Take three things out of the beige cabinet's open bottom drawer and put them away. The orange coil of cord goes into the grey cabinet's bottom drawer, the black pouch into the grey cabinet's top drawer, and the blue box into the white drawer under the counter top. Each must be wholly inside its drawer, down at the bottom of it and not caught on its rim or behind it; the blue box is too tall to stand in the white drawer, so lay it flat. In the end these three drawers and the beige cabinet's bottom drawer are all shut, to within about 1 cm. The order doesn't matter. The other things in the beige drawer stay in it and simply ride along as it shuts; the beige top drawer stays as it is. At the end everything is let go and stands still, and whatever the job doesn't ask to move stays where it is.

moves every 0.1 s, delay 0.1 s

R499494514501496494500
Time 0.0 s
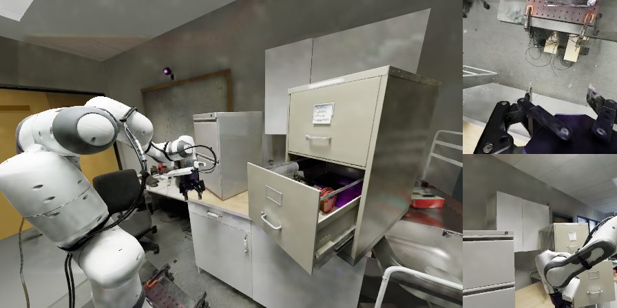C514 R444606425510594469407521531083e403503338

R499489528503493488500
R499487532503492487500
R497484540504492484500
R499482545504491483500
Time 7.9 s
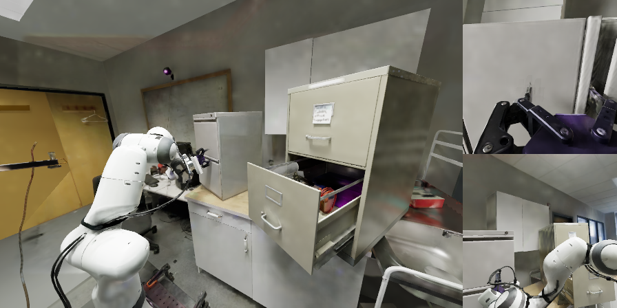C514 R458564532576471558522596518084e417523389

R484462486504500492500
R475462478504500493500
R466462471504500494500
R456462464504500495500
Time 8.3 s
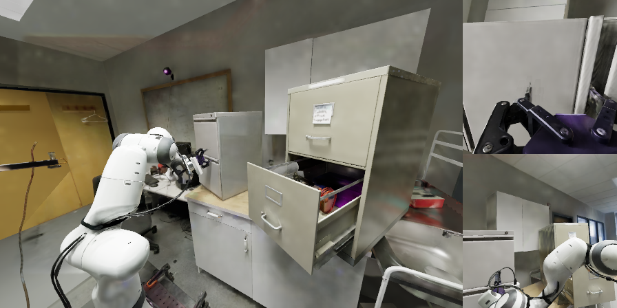C514 R456564530575468558526595519084e416523389

R449462458503500496500
R451462459503500496500
R449462457503499496500
R448462457503499496500
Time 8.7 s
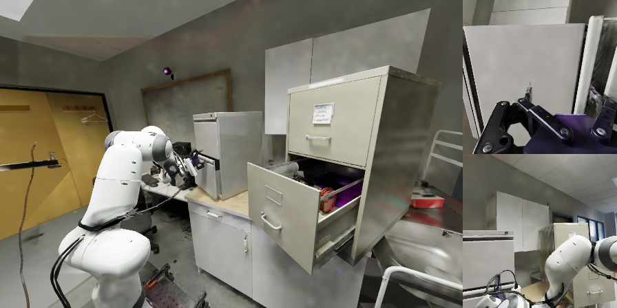C514 R448564524576468557526595518084e413520386

R447462455504499496500
R457462463504499497500
R456462462504499496500
R455462461504499496500
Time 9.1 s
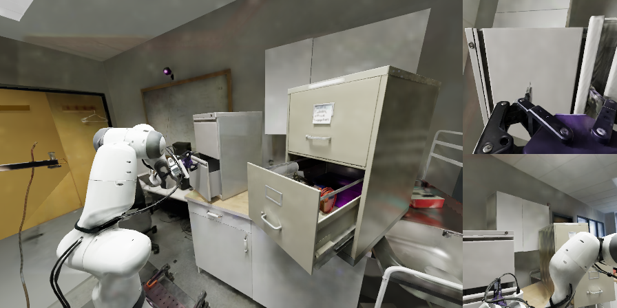C514 R437564516576468557526595518084e409517381

R451462458504499496500
R459462464504499496500
R457462462504499496500
R455462461504499496500
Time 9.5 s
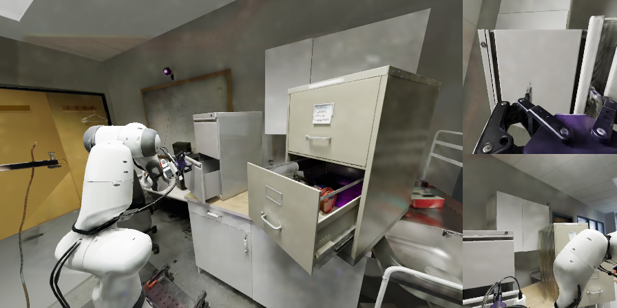C514 R427564508576468557526595518084e406514377

R451462458504499496500
R459462464504499496500
R457463462504499496500
R455463461504499496500
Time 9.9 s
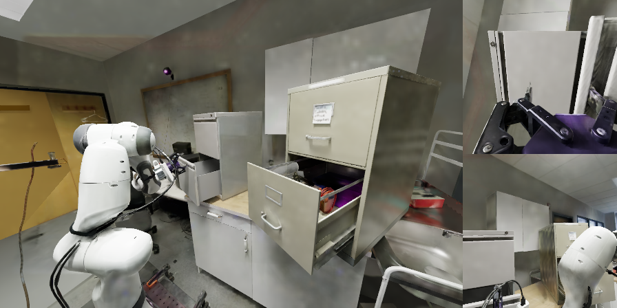C514 R418564501576469557526595518084e402512374

R454463460504500496500
R460463464504500496500
R462463466504499496500
R466463469504499495500
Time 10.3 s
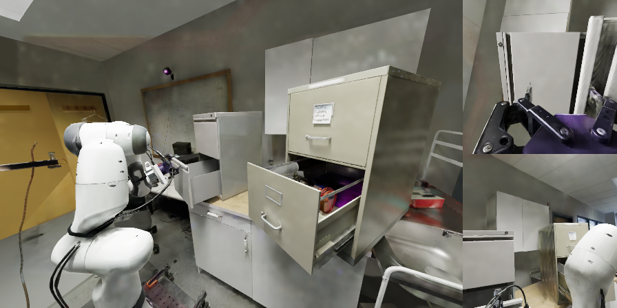C514 R410564495576469557525595518084e400511372

R469463471504499495500
R472463473504500495500
R475463475503500496500
R477463477503500496500
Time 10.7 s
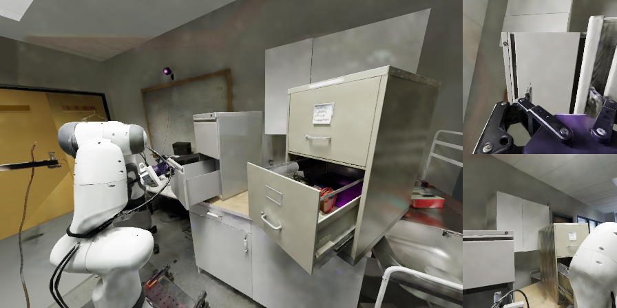C514 R404564491575468557526595519084e398511370

R479463478503500496500
R480463479503500495500
R480463479503500495500
R480463479503500495500
